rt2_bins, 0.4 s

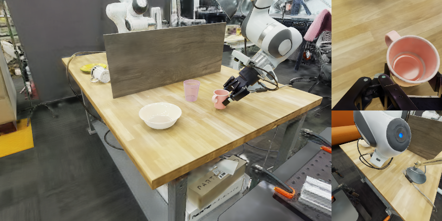R 510 -82 47, 36 60 -71, 86 -50 1, 55. Camera 13 547 421, 72 -50 -48, -58 -82 -2

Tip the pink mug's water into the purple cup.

0 128 128 126 128 128 128 208
